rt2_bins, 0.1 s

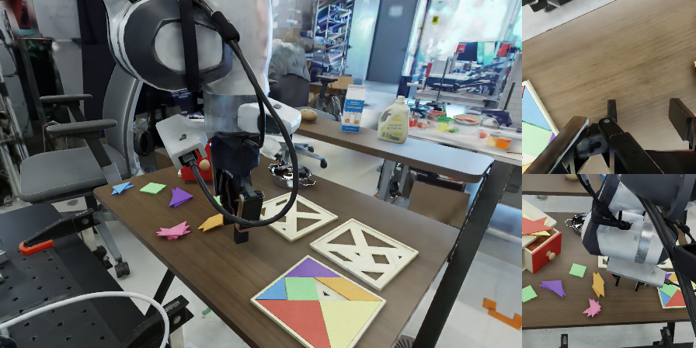R 511 -36 38, -1 0 -100, 33 94 0, 54. Camera 249 -348 318, 65 64 -41, 71 -70 4

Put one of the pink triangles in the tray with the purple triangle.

0 121 141 128 128 128 142 100
